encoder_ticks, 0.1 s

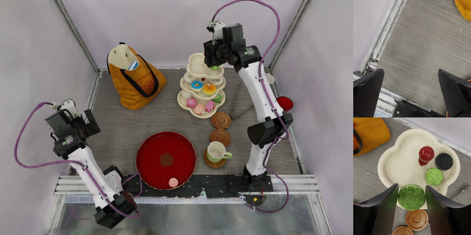R joints 19 108 129 -54 -6 -5, 461 -125 357, 75 38 -54, 46 -89 0, 41. L joints 39 44 60 -57 10 9, 178 418 248, 69 33 -65, 43 -90 -1, 86. Camera -185 -6 963, 50 4 -86, 1 -100 -4
2263,3277,3511,1439,1978,1996,41,2487,2545,2727,1404,2161,2150,86

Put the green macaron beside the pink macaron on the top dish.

2271,3280,3438,1533,1994,2006,34,2487,2545,2727,1404,2161,2150,86
